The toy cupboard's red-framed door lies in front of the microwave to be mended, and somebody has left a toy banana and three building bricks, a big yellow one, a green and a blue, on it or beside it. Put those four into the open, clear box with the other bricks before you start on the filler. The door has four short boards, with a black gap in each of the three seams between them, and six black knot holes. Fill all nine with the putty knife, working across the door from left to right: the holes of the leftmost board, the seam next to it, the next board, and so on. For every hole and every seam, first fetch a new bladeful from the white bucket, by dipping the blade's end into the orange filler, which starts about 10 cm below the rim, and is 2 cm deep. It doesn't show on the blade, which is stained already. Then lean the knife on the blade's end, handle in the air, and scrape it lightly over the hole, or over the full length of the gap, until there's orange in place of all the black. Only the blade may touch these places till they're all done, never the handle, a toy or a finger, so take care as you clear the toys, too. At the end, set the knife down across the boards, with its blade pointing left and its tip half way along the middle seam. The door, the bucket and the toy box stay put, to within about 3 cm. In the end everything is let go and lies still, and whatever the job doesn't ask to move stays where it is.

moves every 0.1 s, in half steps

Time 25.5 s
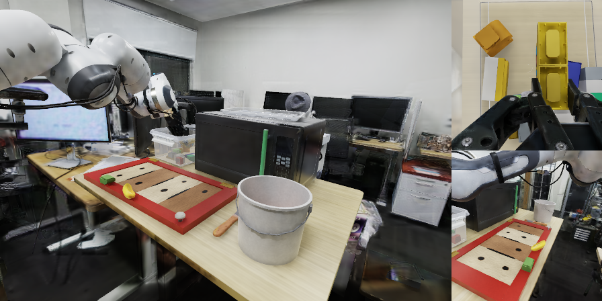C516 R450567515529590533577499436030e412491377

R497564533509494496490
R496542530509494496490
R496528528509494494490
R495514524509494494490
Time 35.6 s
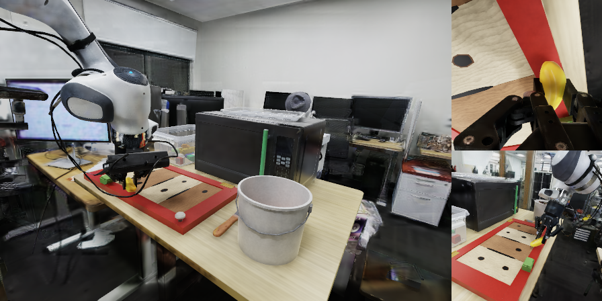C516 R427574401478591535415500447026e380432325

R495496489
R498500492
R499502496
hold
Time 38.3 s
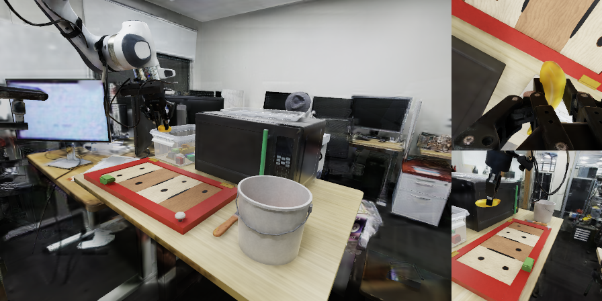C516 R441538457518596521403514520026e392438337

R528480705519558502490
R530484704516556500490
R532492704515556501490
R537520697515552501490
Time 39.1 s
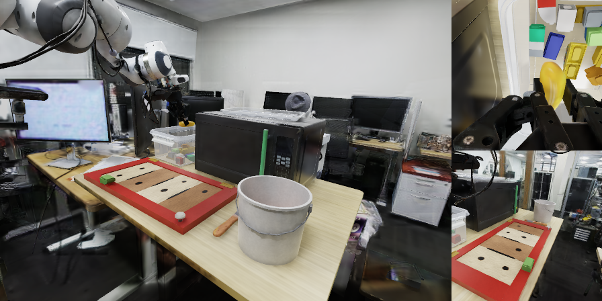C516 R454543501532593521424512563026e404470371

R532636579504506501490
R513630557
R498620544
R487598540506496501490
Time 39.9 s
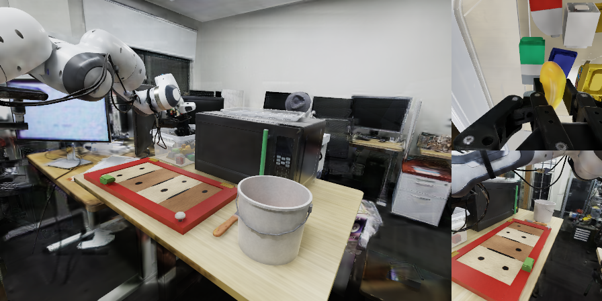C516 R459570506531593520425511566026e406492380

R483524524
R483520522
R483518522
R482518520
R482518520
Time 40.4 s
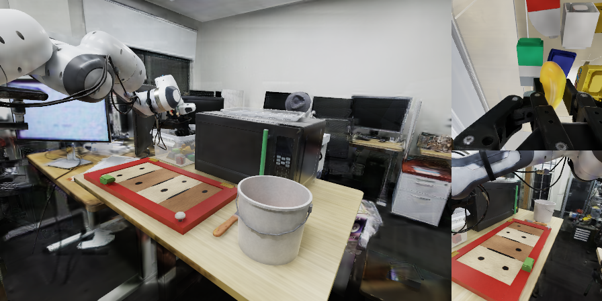C516 R459571507531593520425511566026e406493380

R482518520504496499515
R482518520504496499515
R482516519502498500515
R487510515502498500509
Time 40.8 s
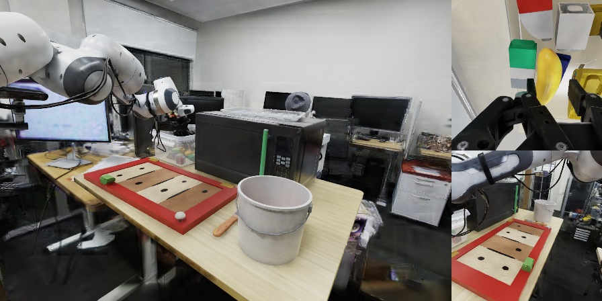C516 R457574509532592521425511565041e405494381

R492502510
R499498504
R504496499
R503498497
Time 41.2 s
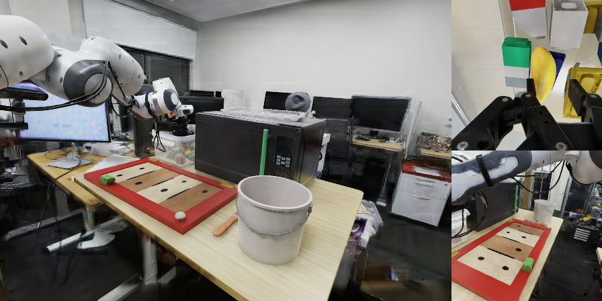C516 R457574510532592522424511565041e405495381

hold
R497502497
R497502497
R497502497
R497502497
R497502497
R497502497
hold
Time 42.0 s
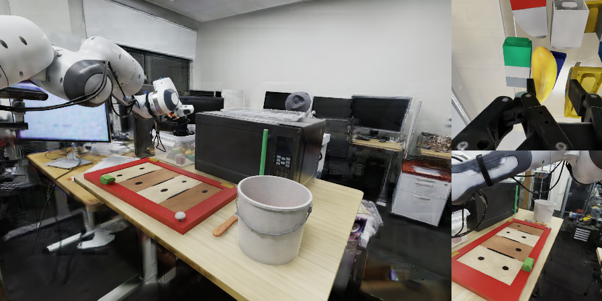C516 R457574510532592522425510565041e405495381

hold
hold
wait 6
R495478497
R492460494
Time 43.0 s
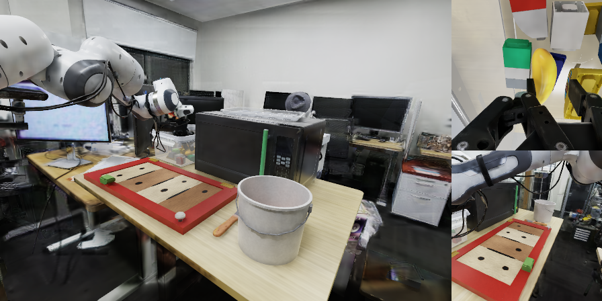C516 R457573510531592522424510565041e405494381

R485424487
R479394480
R467364464
R459344448
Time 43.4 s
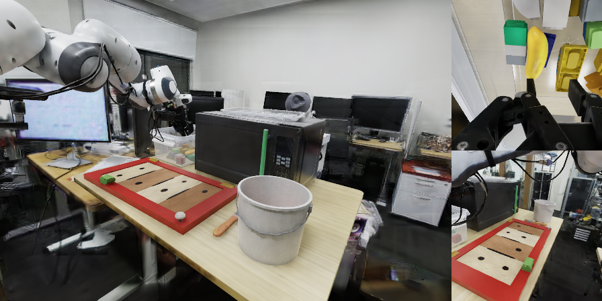C516 R454558510531592525424508564041e404484378

R444354416490500502533
R434372390489500505533
R423418358487498507530
R414456331485498507522
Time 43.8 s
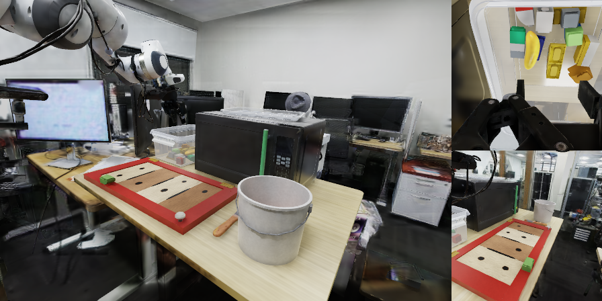C516 R444539500527593524422507563065e401464368

R410494313486496509513
R409516307488496509505
R410528303488496509500
R412528305489494507500
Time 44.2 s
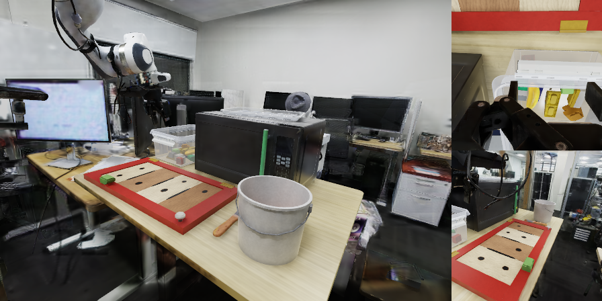C516 R432541479521596519420505560074e396448354

R414522310491494506500
R415516316493494506500
R416516320495494505500
R417516326495494505500
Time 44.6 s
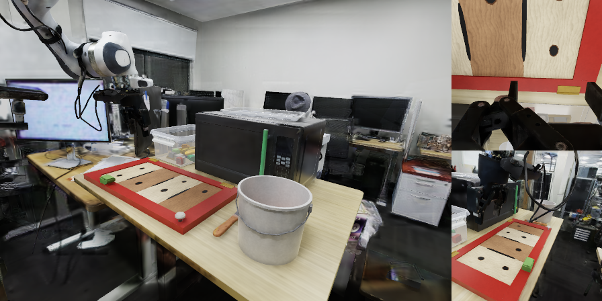C516 R416548450512598513418503556074e383436337

R422526335495494505500
R426534345497494505500
R441544374497494505500
R453550400499494504500
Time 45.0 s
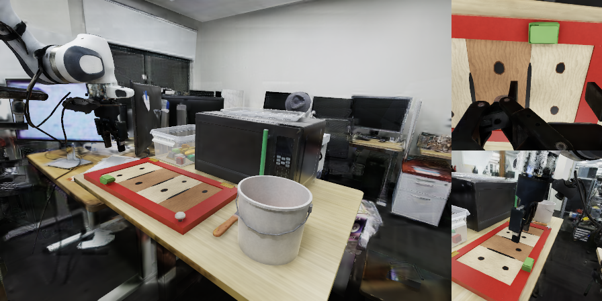C516 R405555429507599509416501554074e372431325

R468542442
R481532471502496502500
R491512496
R494498512
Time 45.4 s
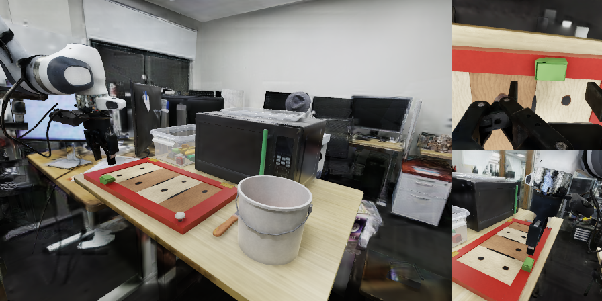C516 R401564418505600507415501553074e369431323

R497488521
R498484525
R498484525
R498484525
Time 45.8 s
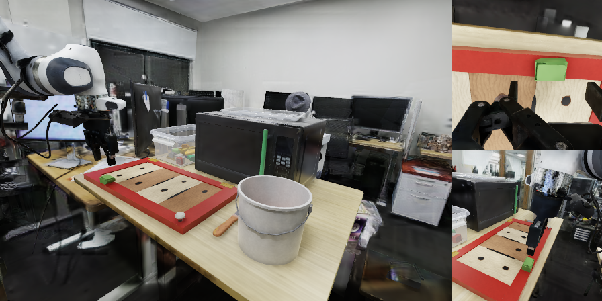C516 R401564418505600507415501553074e369431323

R499486521
R500488516
R501490512
R501496506
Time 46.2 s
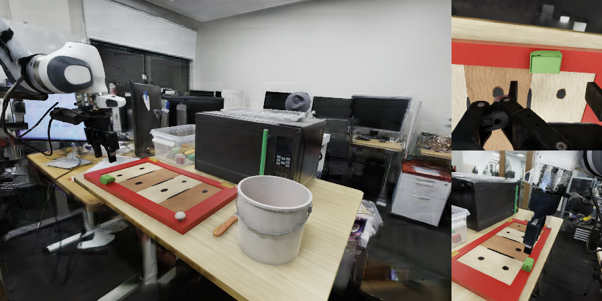C516 R401562421505599509415500552074e369431323

hold
hold
hold
hold
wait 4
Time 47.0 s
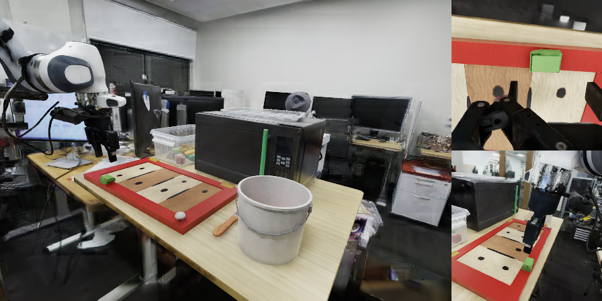C516 R401562421505599509415500552074e369431323

hold
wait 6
R501514504
R501530504500498500500
R501554506
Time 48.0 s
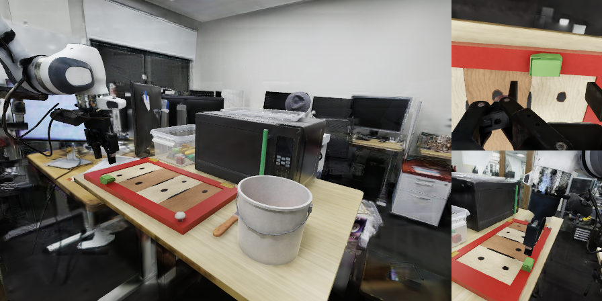C516 R400564420504600508414500552074e371431324

R504570509502496498500
R506580509
R506584507
R505570505
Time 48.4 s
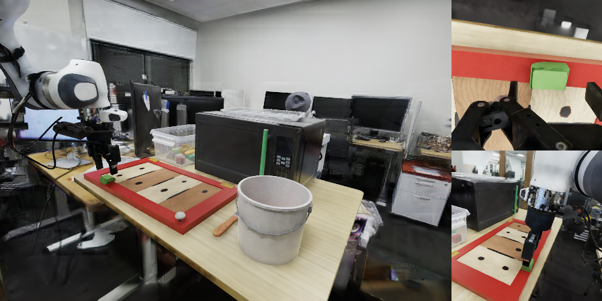C516 R401574421505600507413501550074e377433331

R503556505
R503534505
R504518507506502499500
R504506507506502499500
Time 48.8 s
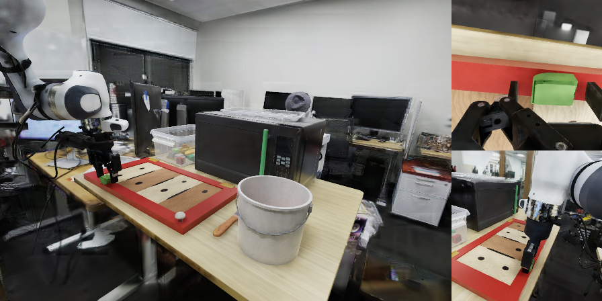C516 R401580420504600506413500550074e382435336

R504502507505502497500
R504500507505502497460
R504500507505502497460
R504500507506502499460
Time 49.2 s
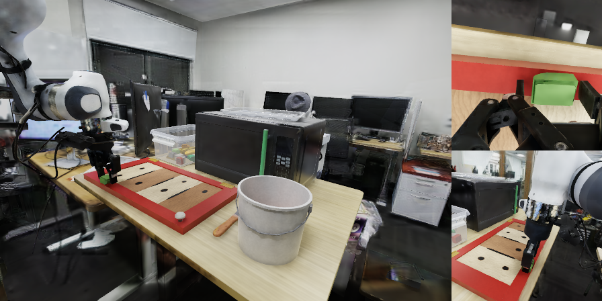C516 R401580421504600507413500550058e382435336

R504500507506502499460
R503502503504502499460
R500502500502502500460
R498492498502500500460
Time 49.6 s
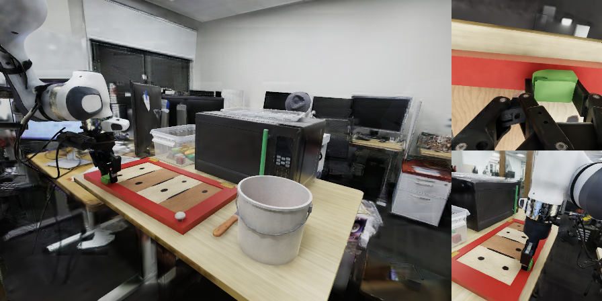C516 R402580422505600509414500551045e382435336

R495480497500500500460
R495470495
R497460495
R499464494
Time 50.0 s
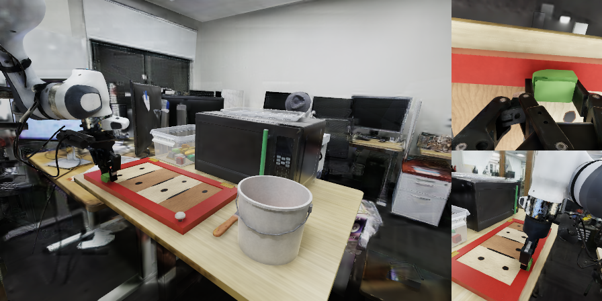C516 R401578423504599510414499551045e381434335

R498470490
R497478486
R496484484
R496486484
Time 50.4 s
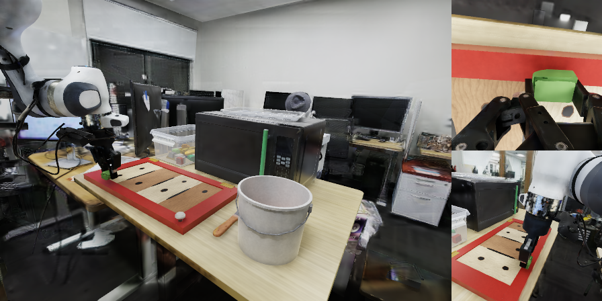C516 R401577423505599510414499552045e380434334

R496486484
R497486488
R500488490
R501494494
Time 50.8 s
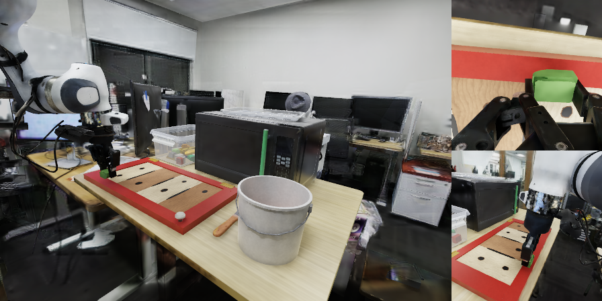C516 R401575422505600509414500551045e379433332

R501500494
hold
hold
hold
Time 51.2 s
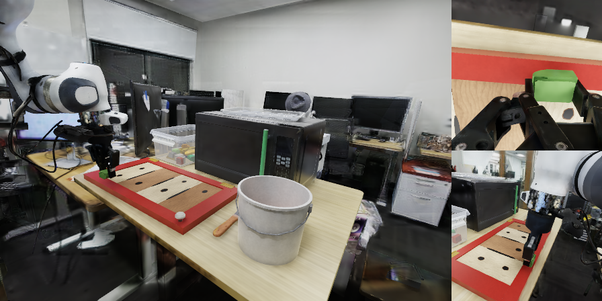C516 R401575421505600508414500551045e378433331

R499502504
R499500504
R499500504
R499500504
R499500504
R499500504
R501484506
R501466506
R505432513
R510404518
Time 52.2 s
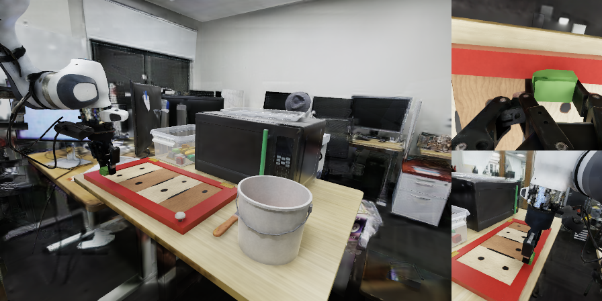C516 R401572422504599509414499551045e376432330

R524378542499502496490
R533364562
R549378591499504496490
R563400613499506496490
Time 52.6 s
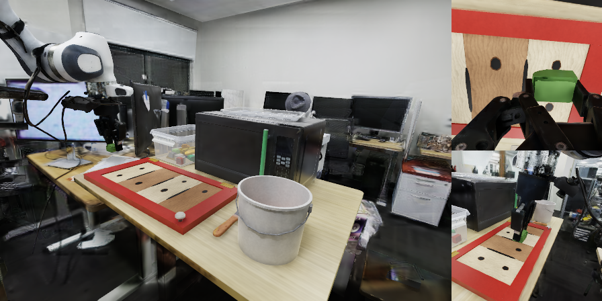C516 R405552432507599511414500551045e372431326

R579430632497508497490
R588454644495510497490
R593472655496510499490
R595480663496510499490
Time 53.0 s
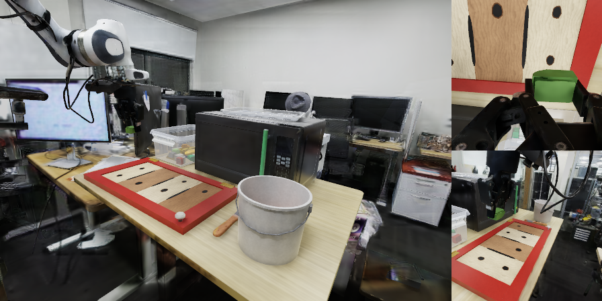C516 R416540450510599512415502553045e381435334

R595482667496512499490
R594482669496512499490
R594492671495512497490
R594502671495512497490
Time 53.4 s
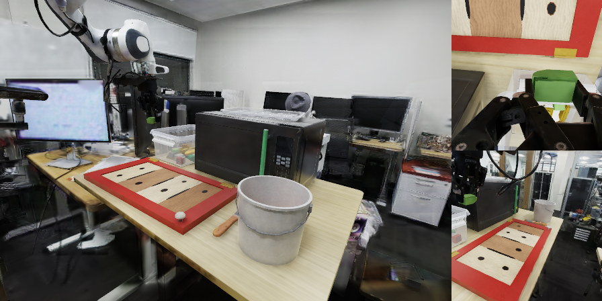C516 R428534472511599512417503555045e394445350

R594534661495512495490
R594564651495512495490
R586606626495510495490
R577634605495510495490
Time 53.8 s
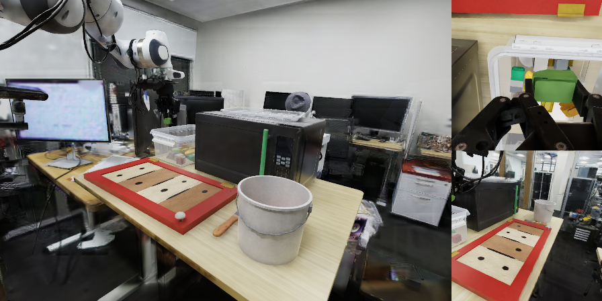C516 R440540490511599511418503558045e402463367

R559644577495506495490
R545642555497504495490
R529630537496502493490
R520618526498502492490
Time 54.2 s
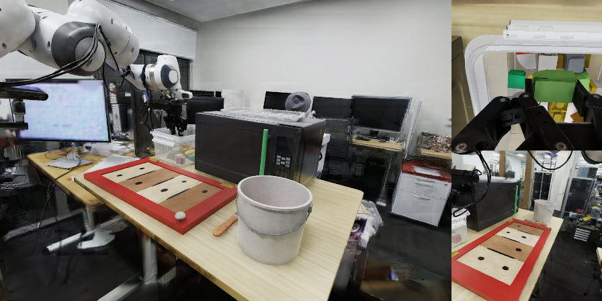C516 R445557496510599509420502559045e405478375

R515598521498500490490
R512584518500500490490
R510566516500500490490
R509554512500500490490
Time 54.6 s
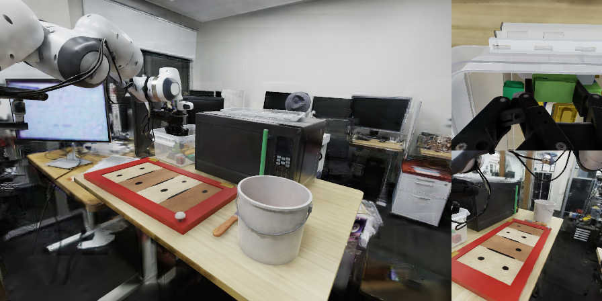C516 R445569497509599509420502559045e406485378

R509540510500500490490
R509532510500500490490
R508528508497500488490
R508526508497500488490
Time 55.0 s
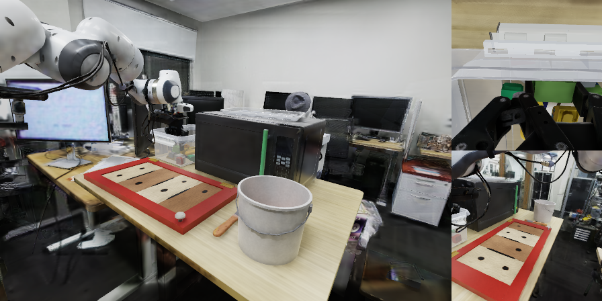C516 R445571498509599510419502559045e406486378

R508526508497500488490
R508526508498502490490
R510524508498502490515
R510524508498502490515
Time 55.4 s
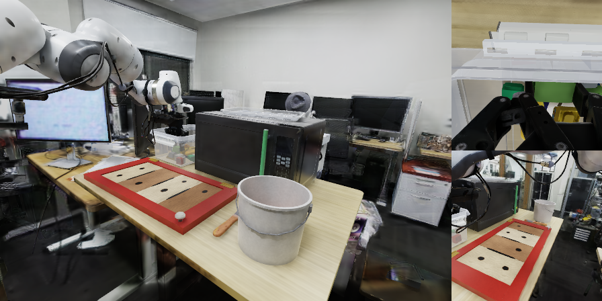C516 R446572498511599509419503559047e406486378

R506522507498502492515
R503516505501502494509
R503506505
hold
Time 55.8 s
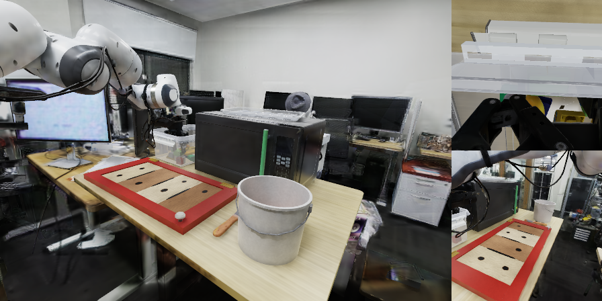C516 R446575499514599509420506559059e405488380

R504496499
R502496498
hold
R497500497
R499500496
R499500496
R499500496
R499500496
R497500497
R497500497
R497500497
R497500497
R497500497
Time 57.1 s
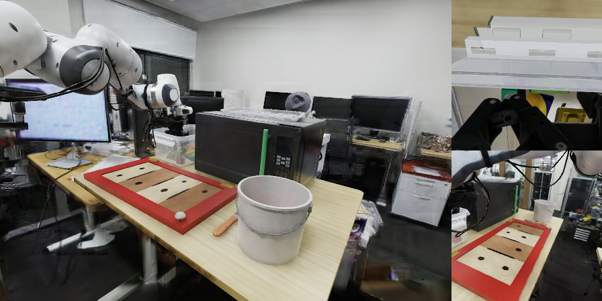C516 R447575499514599509420506560059e405489380

R497498497
R497496497
R497496497
R498496498
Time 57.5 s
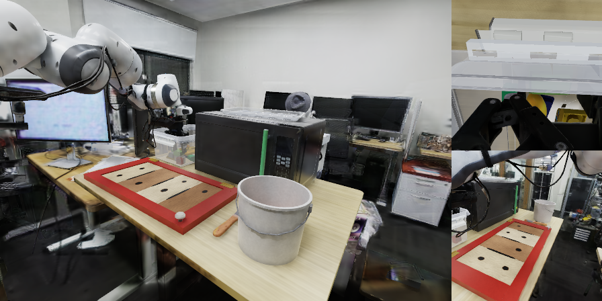C516 R447575499514599509420506560059e405488380

R498498498
hold
hold
hold
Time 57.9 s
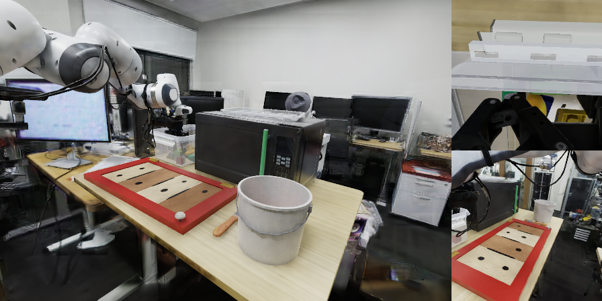C516 R447574499514599509420506559059e405487379

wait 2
R496482499
R493466495
R487430489
R481402480
R474370467
